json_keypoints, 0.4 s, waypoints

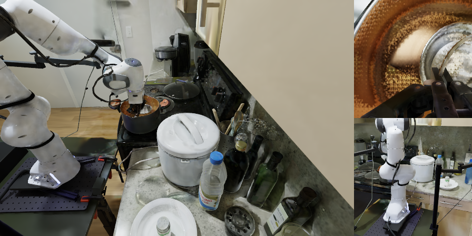R 343 275 82, -12 23 -97, 61 79 11, 4. Camera 556 -519 639, 2 80 -59, 100 -2 0
{"arm": {"points": [357.7, 247.5, 197.7, 336.0, 265.3, 80.4, 350.6, 284.3, 83.1]}}

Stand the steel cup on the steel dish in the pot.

{"arm": {"points": [361.2, 254.8, 190.4, 339.4, 274.5, 73.6, 351.4, 290.3, 75.8]}}
